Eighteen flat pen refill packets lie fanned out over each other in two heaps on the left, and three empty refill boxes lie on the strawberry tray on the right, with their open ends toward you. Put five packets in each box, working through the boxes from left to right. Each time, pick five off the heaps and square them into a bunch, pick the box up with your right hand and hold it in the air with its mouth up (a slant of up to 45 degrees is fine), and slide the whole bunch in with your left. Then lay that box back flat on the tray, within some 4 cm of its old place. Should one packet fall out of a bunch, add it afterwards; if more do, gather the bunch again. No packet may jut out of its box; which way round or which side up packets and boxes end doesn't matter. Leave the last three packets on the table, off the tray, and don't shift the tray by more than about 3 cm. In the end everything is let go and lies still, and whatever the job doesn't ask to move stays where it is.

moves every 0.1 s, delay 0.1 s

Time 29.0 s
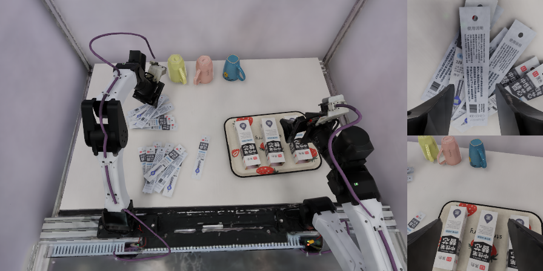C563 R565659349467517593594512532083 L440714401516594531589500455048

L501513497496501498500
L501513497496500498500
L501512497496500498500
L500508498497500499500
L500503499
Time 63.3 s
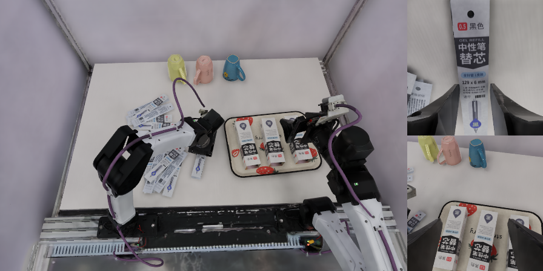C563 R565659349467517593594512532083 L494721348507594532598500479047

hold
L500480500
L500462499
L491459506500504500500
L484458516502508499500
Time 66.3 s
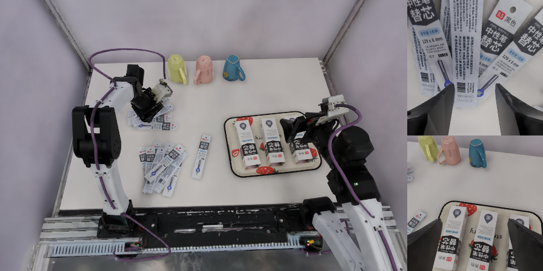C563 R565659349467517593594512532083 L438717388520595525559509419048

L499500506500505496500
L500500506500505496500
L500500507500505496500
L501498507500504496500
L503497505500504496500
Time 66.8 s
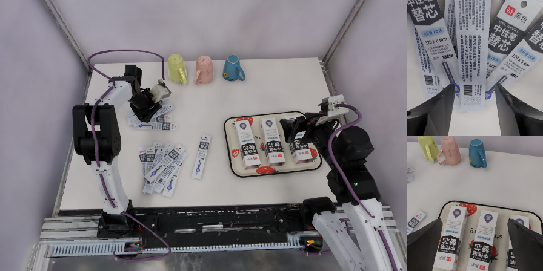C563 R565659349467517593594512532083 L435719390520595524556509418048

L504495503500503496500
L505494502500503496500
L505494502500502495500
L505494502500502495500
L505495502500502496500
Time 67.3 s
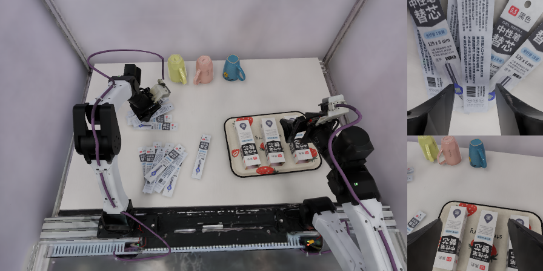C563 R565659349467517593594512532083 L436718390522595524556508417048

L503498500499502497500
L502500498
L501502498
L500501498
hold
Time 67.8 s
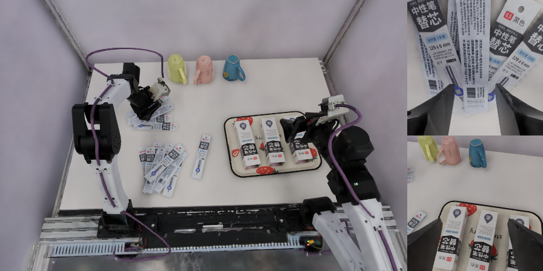C563 R565659349467517593594512532083 L437718390525594523554506416048

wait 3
L499503501
L499506501
L499508502
L499511502
L499512502
L499511502
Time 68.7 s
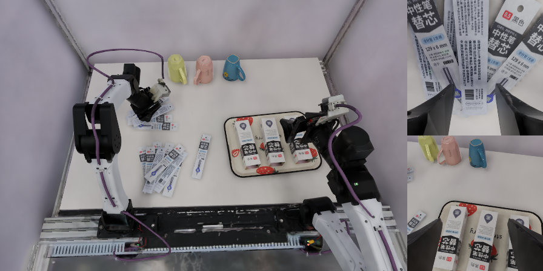C563 R565659349467517593594512532083 L437719390525594522554505416048

L499511502
L499510500
L499510499
L499508499
L499508499
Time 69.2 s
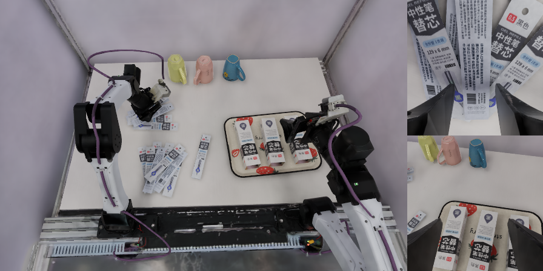C563 R565659349467517593594512532083 L437720391525594523554506416048

L499507499
L499507499
L499506499
L499504499
hold
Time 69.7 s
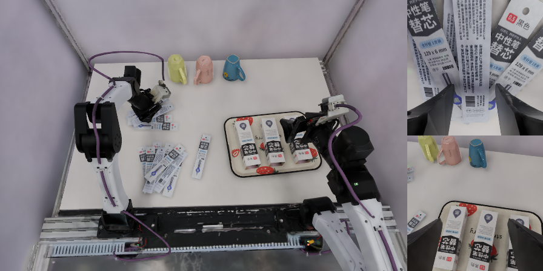C563 R565659349467517593594512532083 L437722391525594523554506416048

hold
L499499500500500501480
L499499500500500501480
L499500499500500501486
L499499499500500501495
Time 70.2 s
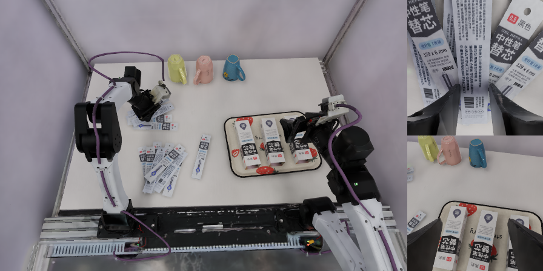C563 R565659349467517593594512532083 L437722391525594523554506416034

L499500499500500500495
L499499499500500500495
L499499499500500500505
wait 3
L499480500
L499461500
L508457491500496500500
L517454485501492500500
L527462476502488499500
L535472469500485499500
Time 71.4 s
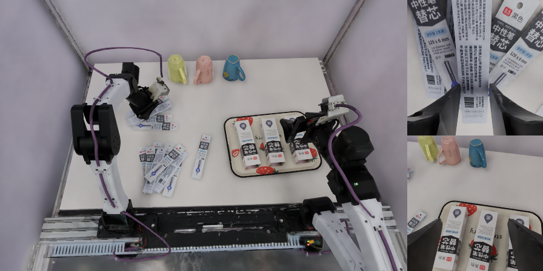C563 R565659349467517593594512532083 L437713388523594524558506419034

L539483466499484498500
L538487470500483498500
L536488473502482498500
L536486476504481498500
L538485477505481498500
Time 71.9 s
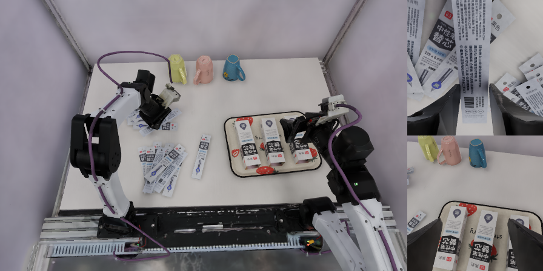C563 R565659349467517593594512532083 L451712373520596522570502428034

L538486478505481498500
L538488477504480497500
L538490477504480497500
L538491475504480497500
L538491475504480497500
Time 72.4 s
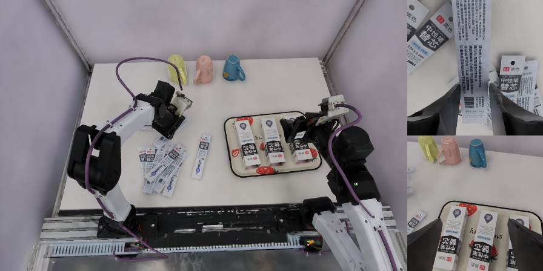C563 R565659349467517593594512532083 L464711361515596525581502441034

L538492475504480497500
L537493476504479497500
L537495476504479497500
L536496476504479496500
L536497476504479496500
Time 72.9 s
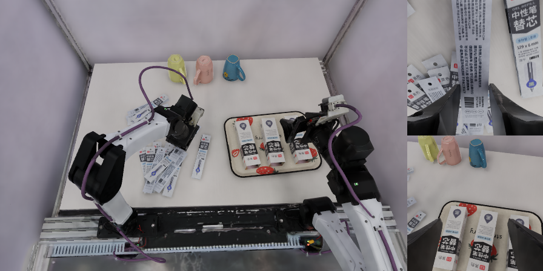C563 R565659349467517593594512532083 L478712348511596526590502456034

L534497478505480496500
L526496486505483496500
L522500490505484497500
L518503494504485497500
L519505494504487497500
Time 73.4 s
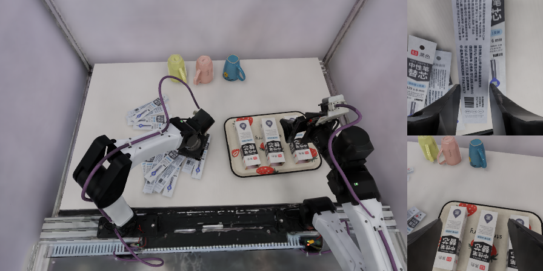C563 R565659349467517593594512532083 L486714341507595529596501472034

L518506494503490498500
L514509498503492499500
L510511502502494499500
L508511504503496499500
L507510504503497499500
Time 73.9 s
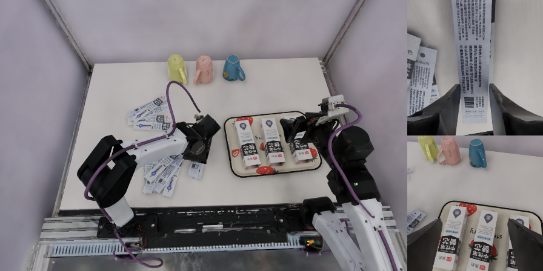C563 R565659349467517593594512532083 L489717338506595530598500478034

L508509505503498499500
L509509505503498499500
L509508505503498500500
L508506504503498500500
L507503503503499500500
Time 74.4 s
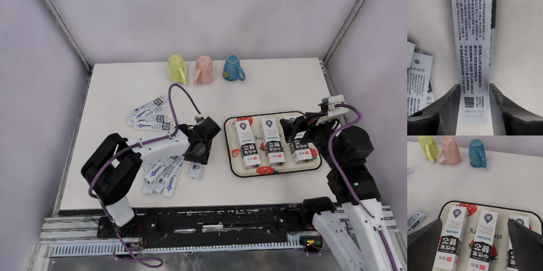C563 R565659349467517593594512532083 L490720339506595530598500479034

L507501503503499499500
L506500502
L506500502
L505500502
L505499502
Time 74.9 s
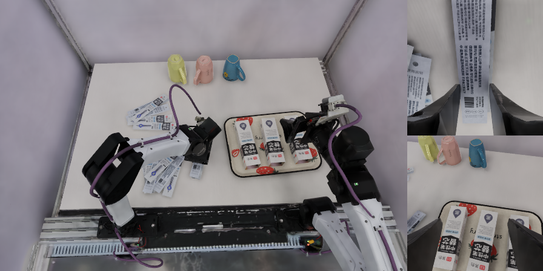C563 R565659349467517593594512532083 L491720339507595531598500480034

L504500502
L502500502
L501500501
hold
hold
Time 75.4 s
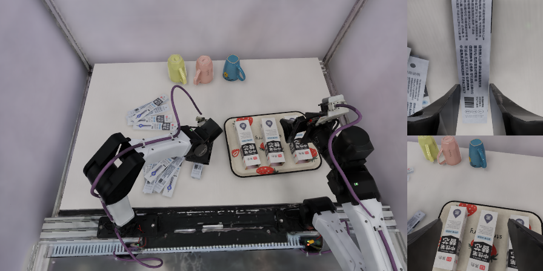C563 R565659349467517593594512532083 L491721340506594532598500480034

L501499501
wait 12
R493512499494501498490 L501499500500500500515
R486525498488502496490 L501499500500500500515
R479537496481503495492 L500498500500500500513
R482544497478505494500
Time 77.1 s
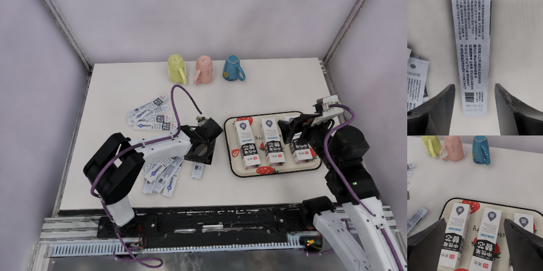C563 R559664347463525590593511535073 L492720340507594533598500480048

R489542497478509493500 L499484499
R493534497481510493500 L499469499
R495522498486509495500 L499464498
R493522498487509495500 L484466497499506501500
R491526497485509495500 L468473494499512503500
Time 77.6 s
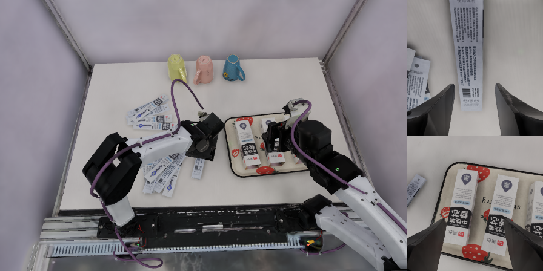C563 R553680346471550581595510528073 L494713342508594534598499480048

R486531496483508495500 L453483493498517504500
R485535496481507494500 L445492493498520504500
R486535496481508494500 L442504491497523505500
R486533495481507494500 L446508491497524504500
R491518497488506497500 L464507492498520502500
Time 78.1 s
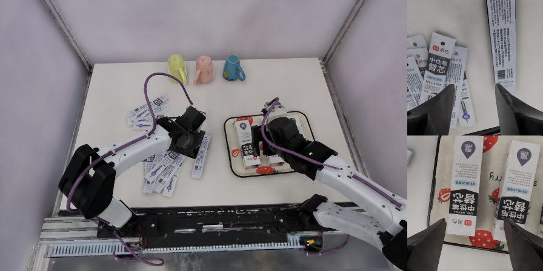C563 R546696344481573566597506522073 L476709342510594533593503463048

R492515497490506497500 L472508495499519501500
R494514497491505497500 L478508496500518499500
R492515497490504496500 L477510496500517499500
R494512497491504496500 L480508496500513499500
R496509496492503497500 L486507497500512498500
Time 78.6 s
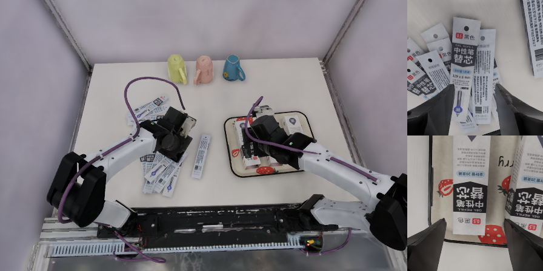C563 R543704343487582556598504517073 L466712342513595529585505448048

R497506497494503498500 L492509497500511498500
R497506497494502498500 L492510496500509498500
R497508496494502498500 L492510495500508498500
R497507496494501498500 L493510495500507498500
R497506496494501498500 L493509496500506498500
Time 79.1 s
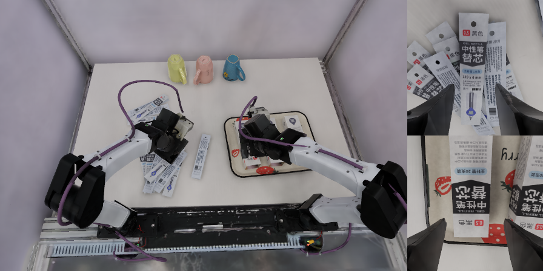C563 R542708343491586551599502514073 L463714342515595528580505440048

R496505496494500498500 L494509496500506498500
R496503496494500499500 L495507496500505497500
R497501496495500499500 L497506495499504497500
R499499496497500499500 L498504494499503497500
R500498496 L500503494499502498500
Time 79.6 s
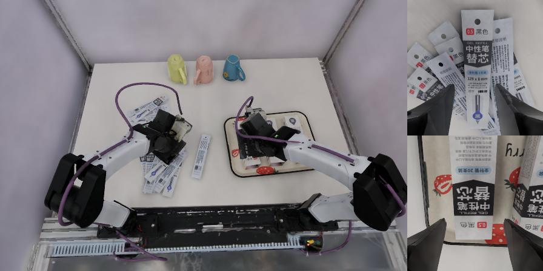C563 R541710343492588547599501514073 L461716343517594529578505437048

R500497496 L499503493
R500498496 L499503493
R500498497 L499503494
R500498498 L500500497
R500499498
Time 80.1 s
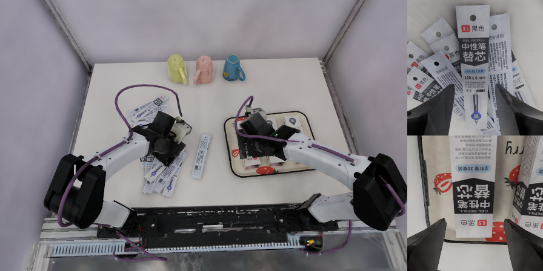C563 R541709342493588546599501513073 L461717341518595527577504436048

hold
hold
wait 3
L499505500
L499508500501500501500
L499510500502499502500
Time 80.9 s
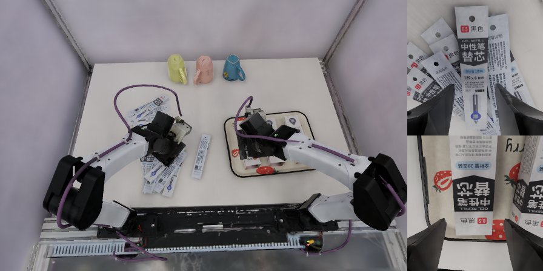C563 R541709341493589545599501514073 L461717341519594528577503436048

L499509501
L500508503
L499508504
L499509503
L499510501
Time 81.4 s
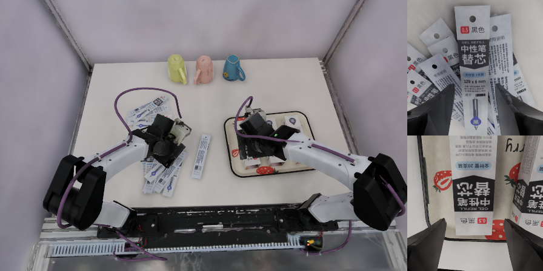C563 R541709341493589545599501514073 L461719341519594530577504436048

L499509501
L499507501
L498506501
L498505500
L498505499499499503500
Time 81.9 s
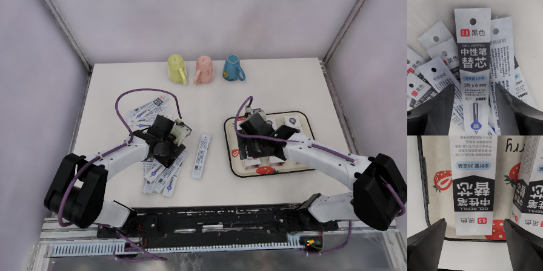C563 R541709341493589545599501514073 L461721341519593530577505436048

L498505499
L499503499
hold
hold
hold
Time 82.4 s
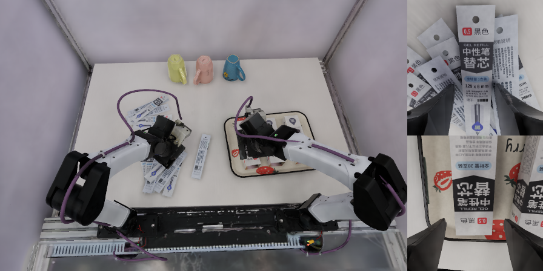C563 R541709341493589546599501514073 L460722341516594529577506437048

L501499500500500500480
L501500500500500500480
L501499500500500500485
L501499500500500500495
L501499500500500499495
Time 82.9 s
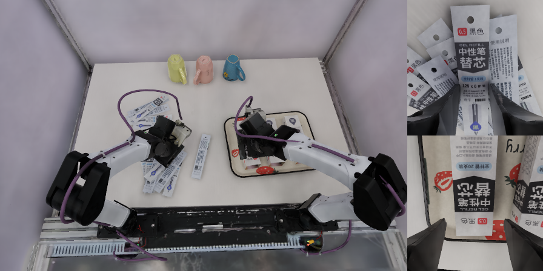C563 R541709342493589546599501514073 L461722341516594530577507437034

L500500500500500499495
L501499500500500499505
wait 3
L501485500
L501470500
L501462500
L509459503500496499500
L515466502499492499500
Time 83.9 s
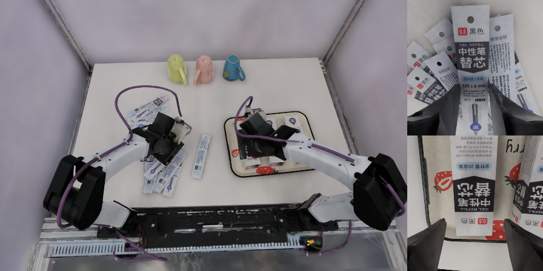C563 R541709342493589546599501514073 L461714343517593532578507438034

L524478500497488500500
L529486501496485500500
R499501499 L533493504496483501500
R499503498 L536496506497481501500
R499506498 L538497509498480501500
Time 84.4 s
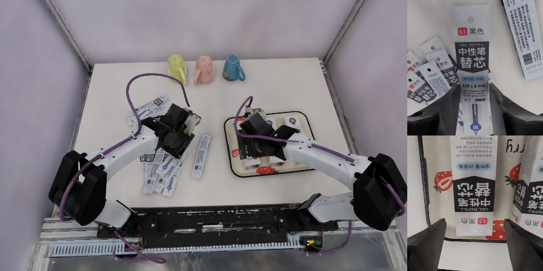C563 R541709342493589546599501514073 L475709344517594530585502448034

R499510498 L539499510499480501500
R500515497 L536503510499480501500
R502520496 L531506510500480501500
R504521494498500498500 L520504507500484501500
R506525493497501498500 L513507507501485501500
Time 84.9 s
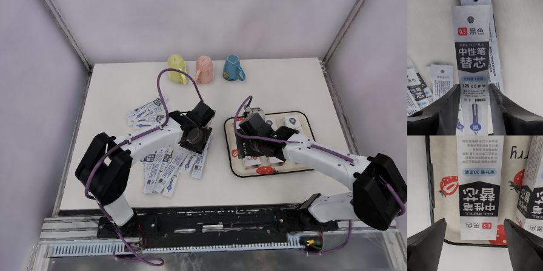C563 R540710343491587548599503514073 L490711347512595530594499465034

R505525493497501498500 L509508507501487501500
R505525493497500498500 L509510507501488501500
R505522493497500498500 L508507508502491501500
R505521493497500498500 L507505509503494500500
R505520493497500498500 L506503510505496500500
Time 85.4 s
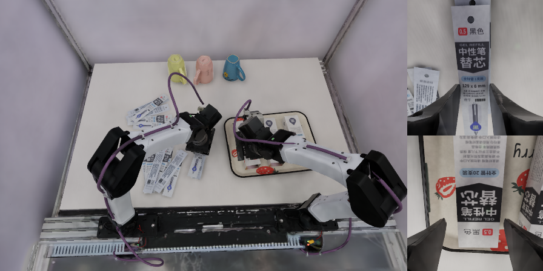C563 R539714343491587548599503514073 L492716346508596528597499477034

R506522493497500498500 L506503510505498500500
R506522492496500497500 L505506509504499501500
R506522492497500498500 L503508507503499501500
R506522492497500498500 L502510507503499502500
R506521492497500498500 L501508506503499502500
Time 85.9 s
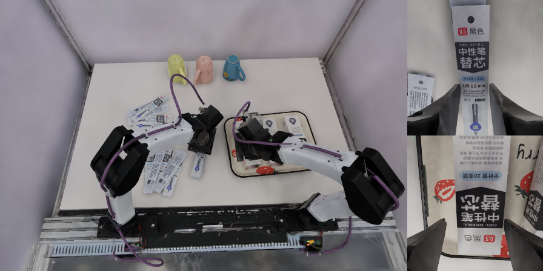C563 R539717343491587548599503514073 L494718348509595530598498478034

R506517492497500498500 L499506505503500502500
R506514492497500498500 L498504504503500502500
R507513491497500498500 L498503503502500502500
R507513491496500497500 L497503502502500503500
R507513490496500497500 L496503502502500503500
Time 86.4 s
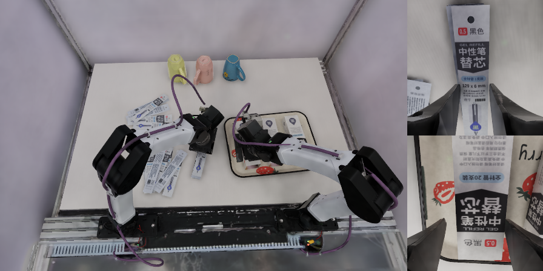C563 R539719343490587548599503514073 L495719349509595531598498479034

R506511492496500497500 L496503502502500503500
R505508494497500498500 L497503501
R502504496 L498502500
R501502498
hold
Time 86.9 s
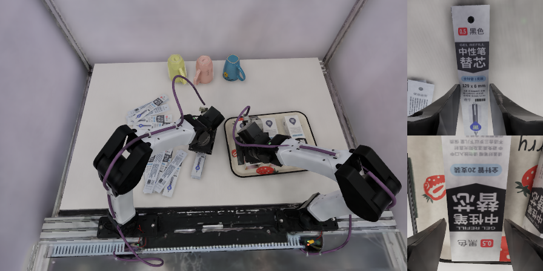C563 R541722341493589546599501514073 L494720349507594532598500479034

hold
hold
L500500500499500500526
L500500500499500500526
L500500500499500500521
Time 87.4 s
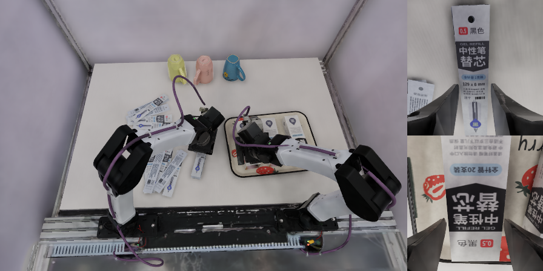C563 R541722341493589546599501514073 L494720349506594532598501479058

hold
hold
hold
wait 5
L501498500
L501498500
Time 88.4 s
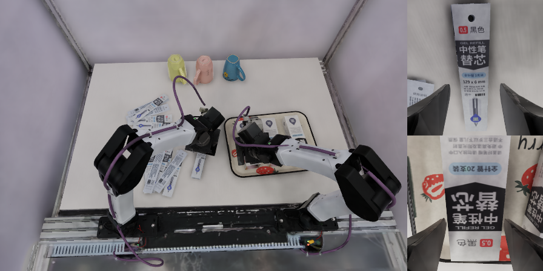C563 R541722341493589546599501514073 L494720349506595532598501479059

L501498501
hold
hold
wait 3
L503496512495500501500
L506493524490500503500
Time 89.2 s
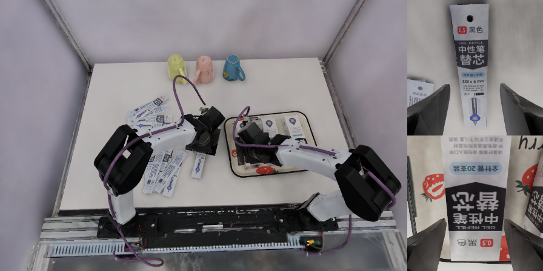C563 R541722341493589545599501514073 L494719349506595531598501478059

L509495536485500504500
L504501536482499506500
L495506517483500506500
L493511506483501507500
L492511499484502506500
